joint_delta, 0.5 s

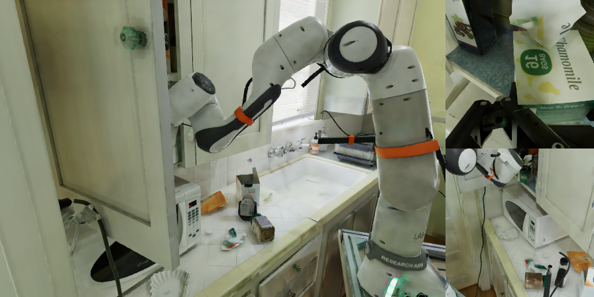R joints -21 16 25 -109 -65 176 -122, 770 93 445, 81 5 -59, 7 -100 0, 62. Camera 251 682 684, 30 -91 -30, -95 -31 0

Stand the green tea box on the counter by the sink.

R493339479346414505665461
